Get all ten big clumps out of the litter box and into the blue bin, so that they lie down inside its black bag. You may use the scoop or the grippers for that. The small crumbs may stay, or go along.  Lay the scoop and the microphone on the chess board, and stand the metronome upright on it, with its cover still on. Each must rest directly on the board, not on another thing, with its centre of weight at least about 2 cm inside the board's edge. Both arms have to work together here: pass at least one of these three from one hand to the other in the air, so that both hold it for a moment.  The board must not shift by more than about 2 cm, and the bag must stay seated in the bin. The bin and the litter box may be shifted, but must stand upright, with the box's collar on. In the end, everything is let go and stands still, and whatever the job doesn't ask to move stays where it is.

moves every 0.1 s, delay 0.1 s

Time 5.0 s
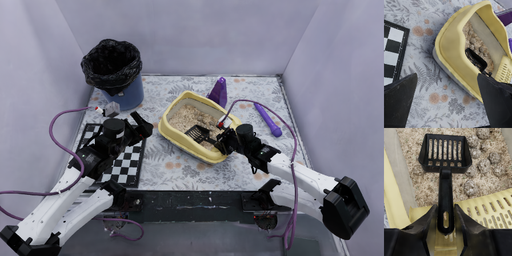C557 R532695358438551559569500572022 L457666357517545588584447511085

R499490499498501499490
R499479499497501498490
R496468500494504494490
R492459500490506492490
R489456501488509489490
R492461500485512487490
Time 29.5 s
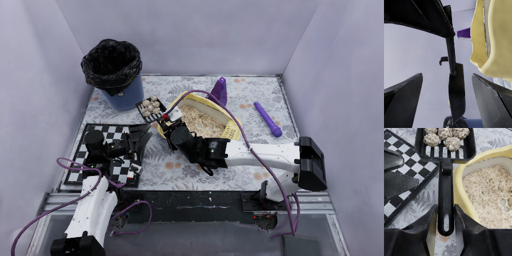C557 R483663352445532577581498559022 L467663352594504533493599509070

hold
hold
hold
hold
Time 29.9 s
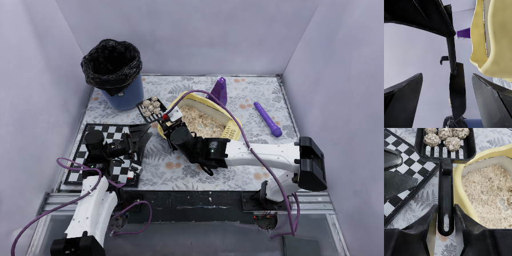C557 R483663352445533577581498559022 L467663352594504533493599509070

hold
hold
hold
hold
hold
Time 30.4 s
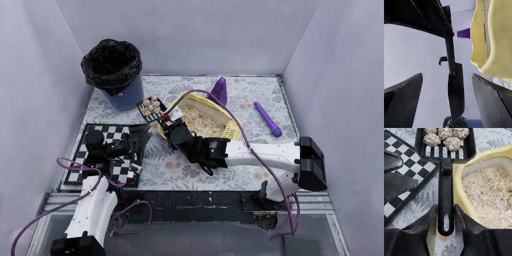C557 R483663352445532577581498558022 L467663351594504533493599509070

hold
L505499507500497499500
L510498513499494498500
L520500517498494497500
L522503519498493496500
L514505519498492497500
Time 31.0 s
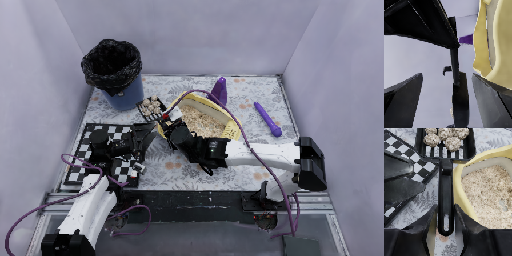C557 R483663352445532577581498558022 L475662352596503529495600508070

L510506518498491497500
L507504515500491498500
L509504512500493498500
L509506510500495498500
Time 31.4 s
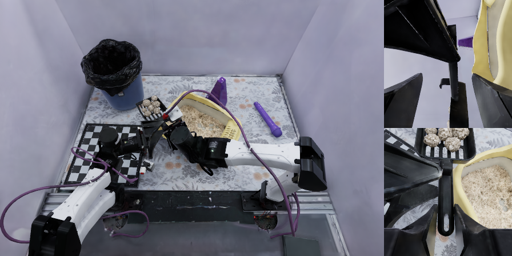C557 R483663352445532577581498558022 L479663355595502530496600506070

L505506509499495498500
L503506507500495499500
L503505504500496499500
L503505503500497499500
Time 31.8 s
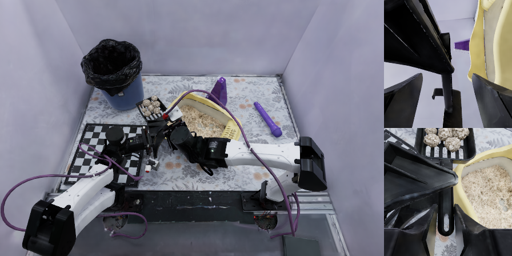C557 R483663352445532577581498558022 L483665356595503530496600503070

L504507503
L502506504499497499500
L499504504500497499500
L496504504500496499500
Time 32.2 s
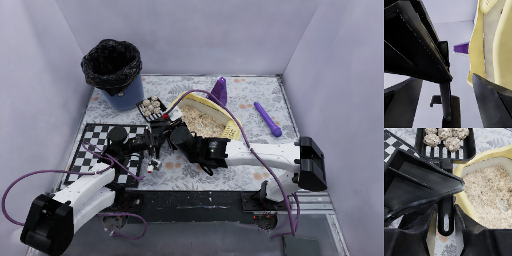C557 R483663352445532577581498558022 L485666356596504529495600502070

L496502503501496499500
L497502502501497499500
L496503502500496499460
L496503502500497499460
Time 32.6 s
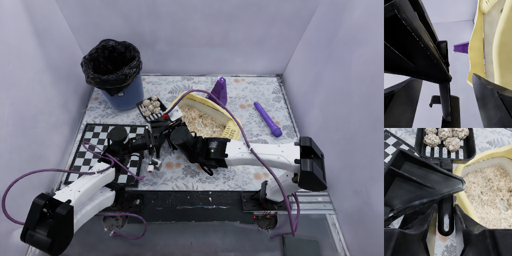C557 R483663352445532577581498558022 L485666357595503530496600503059

L497503501500497500460
L498499501501499500468
L500499500501500500472
L500504500499500501487
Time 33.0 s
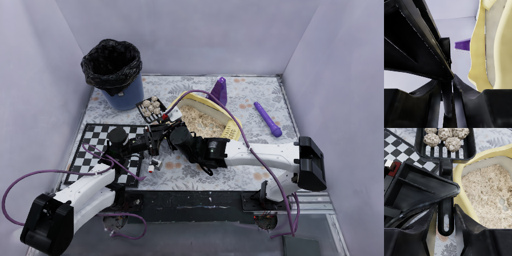C557 R483663352445533577581498558022 L484666357595502532497600503013

R500498500 L501503500499500501488
R500498500 L500503500499500501488
R500498500 L500503500
R500498500 L500503501
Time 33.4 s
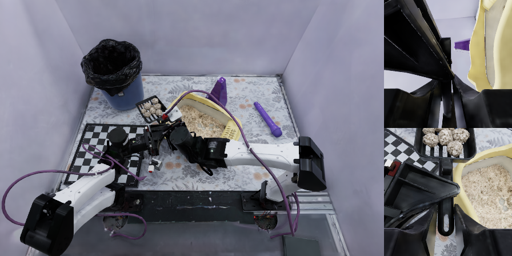C557 R483663352445533577581498559022 L484666357595502532497600503012

R500498500 L500503500
L500503500
L500503501
R500498500 L500503500
L500503500
L500503501
L500503500
L500503501
L500503501
R500498501 L500503501
R500498501 L500502501
L500502500
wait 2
R500498500500500501526 L499502501
R500498500500500501526 L499502501
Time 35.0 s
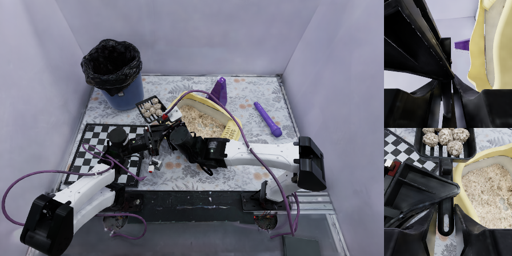C557 R483664352445533577581498559022 L484666357595502532496600503012

R500498500500500501525
R497499498 L503493496503503498490
R497501497 L504485494507504497490
R499505497499497498500 L504481495509504496490
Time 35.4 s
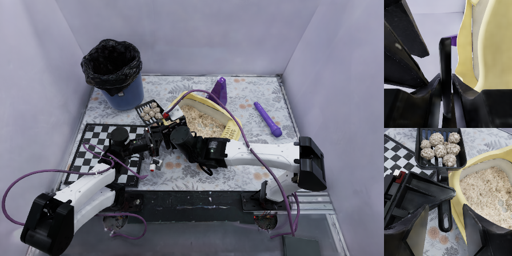C557 R483661353446530579582499557047 L483672359593509535493600494012

R501508496498497496500 L503481495509503496490
R507500491497498493500 L502482496508503496490
R513491486496499491500 L502484497507502497490
R519484486491501491507 L501486499506501497490
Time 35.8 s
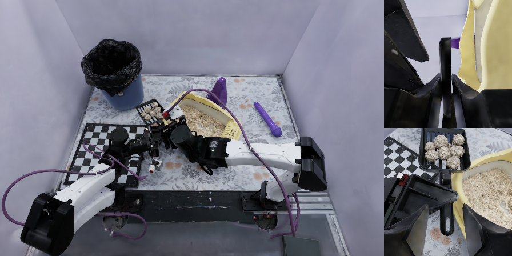C557 R483659352445531578582500558047 L484670357594506533494600498012

R524481487487502493507 L500490500504500498490
R530495495480503493506 L500493501
R535512502474504492500 L499498501
R540527510471506490500
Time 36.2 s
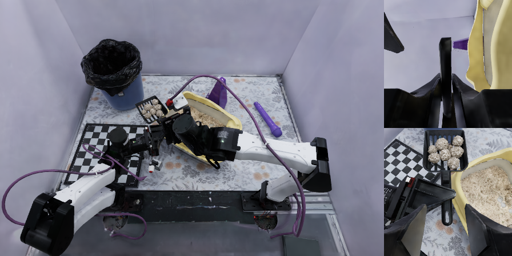C557 R486648350445536575582507557053 L484667357595503532496600503012

R541532513470507489500
R536536511470508490500
R530539510470508490500
R525547510470509489500
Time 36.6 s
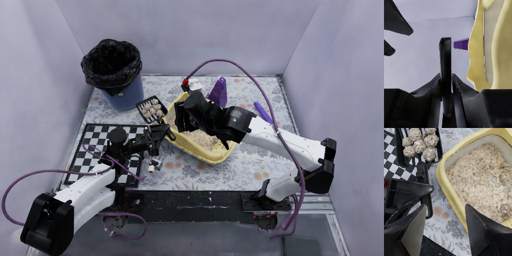C557 R499649358453556568588520544054 L484667357595503532496600503012

R523552510470509488500
R521553508470509488500
R520550507471510489500
R518550506471510490500
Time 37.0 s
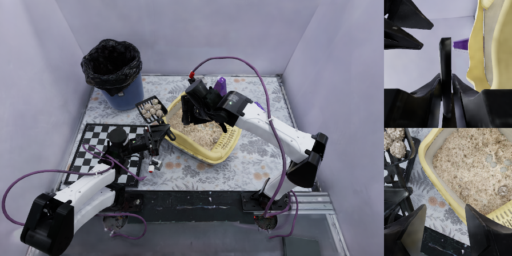C557 R503657364463572559592523531054 L484667357595503532496600503012

R517551504471511490500
R516554502471511490500
R514555500471511490500
R513555497471510490500
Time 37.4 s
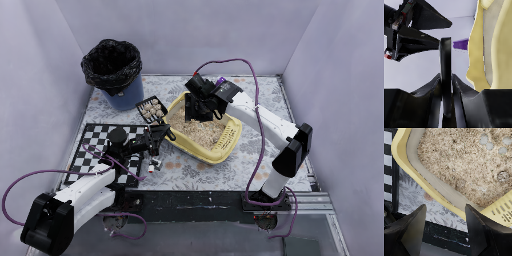C557 R507669369473587542596523513054 L484667357595503532496600502012

R512554495471510490500
R511554492470510490500
R511554489470510490500
R510554484469509490500
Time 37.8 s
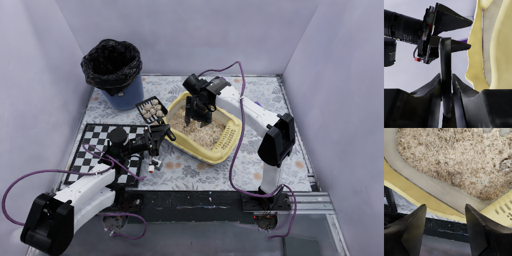C557 R507680371480594527598520500054 L484667357595503532496600502012

R509552480468509490500
R507549476469508490500
R507545475471506491500
R508536475475505492500
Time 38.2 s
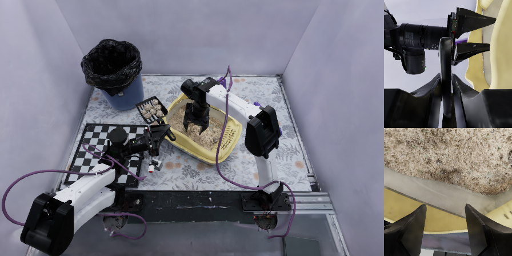C557 R507693370486599506598514488054 L484667357595503532496600502012

R509530476478504492500
R509524479480504493500
R509523481482503493500
R510523481483503493500
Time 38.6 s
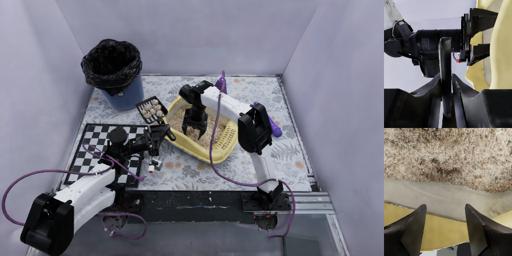C557 R506700368488599493598511484054 L484667357595503532496600502012

R512520482485502492500
R512518483486502492500
R512518484486501492500
R512519484486501492500
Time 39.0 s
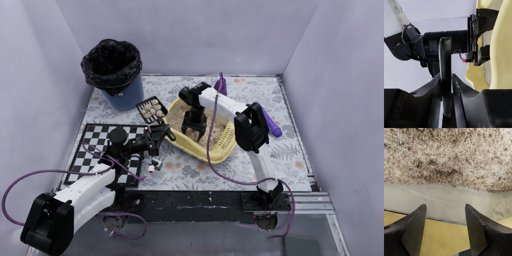C557 R505703367489599488598509482054 L484667357595503532496600502012

R513520484486501492500
R514518484487501492500
R514514485488501493500
R514511485489501493500
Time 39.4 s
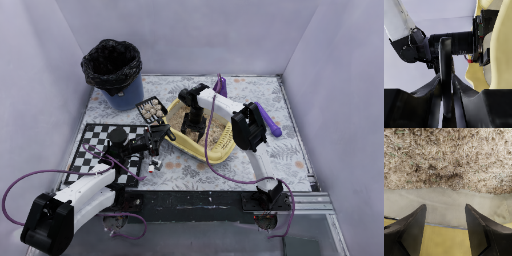C557 R505706366490598484598507481054 L484667357595503532496600502012

R514510485490500493500
R514510485490500493500
R514511485490500493500
R513510486491500493500
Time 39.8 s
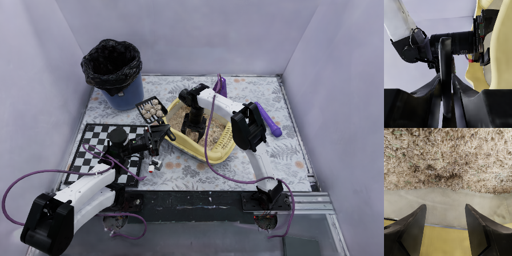C557 R505707366490598483598506481054 L484667357595503532496600502012

R511507489493500494500
R508503491495500496500
R504500494497500498500
R502499497
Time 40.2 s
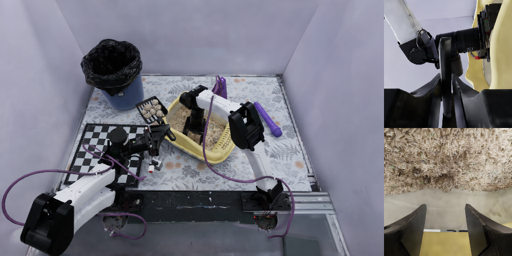C557 R508709363495597477598500480054 L484667357595503532496600502012

hold
hold
hold
hold
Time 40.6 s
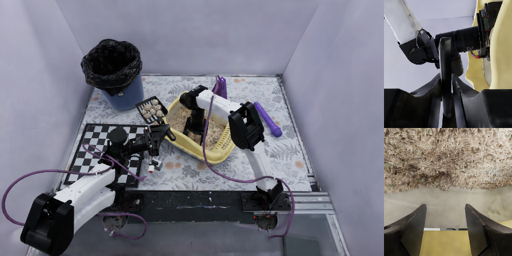C557 R508709363496597475598499480054 L484667357595503532496600502012

R496511501502500501500
R493521502503500502500
R493530500503500502500
R491533498503499502500
R492530497502499501500
R493526496501499501500
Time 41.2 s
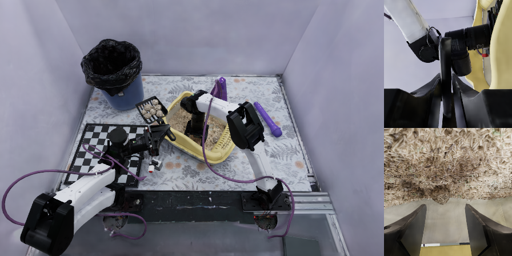C557 R509717362496597475598499480054 L484667357595503532496600502012

R493518496
R492511496
R492508499
R493507499
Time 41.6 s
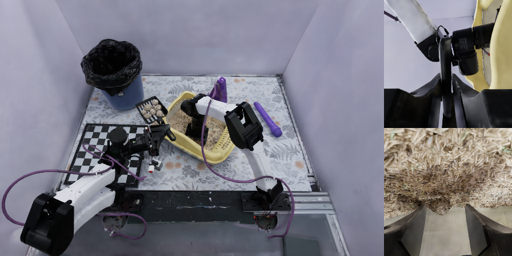C557 R509719361495596474598499480054 L484667357595503532496600502012

R493507500
R494507500502500500460
R494507500502500500460
R497506500501500499460
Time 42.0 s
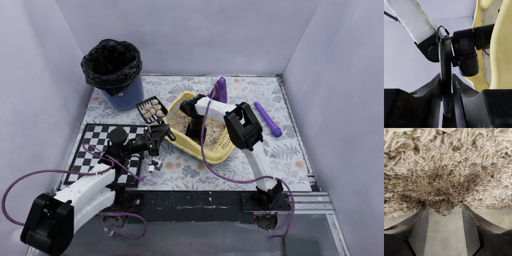C557 R507720361494597475598501481025 L484667357595503532496600502012

R500503499500500499476
R501500500500500499476
R501500500500500499476
R502487503
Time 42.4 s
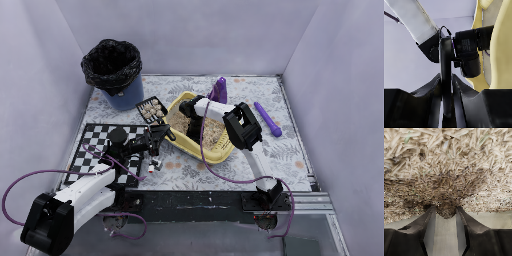C557 R507721361495597475598501480025 L484667357595503532496600502012

R503474507
R504456514504499500490
R505441520509499502490
R508437521515497504490
R509434520520496506490
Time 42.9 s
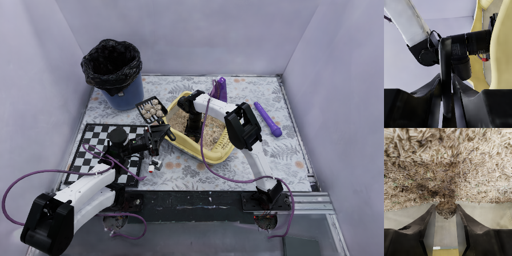C557 R505713364495598480598501481025 L484667357595503532496600502012

R508428522525495509490
R505425524528494511490
R502428524529494511490
R500434523528494511490
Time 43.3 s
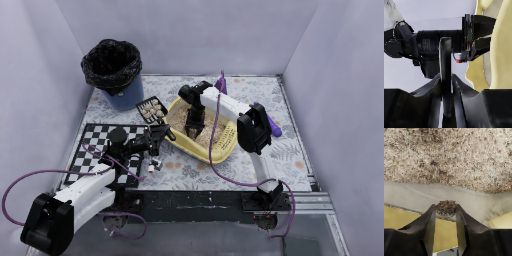C557 R506696370487599502598513486025 L484667357595503532496600502012

R497436521528495512490
R493433520528494513490
R487428517529493515490
R483424516529492516490
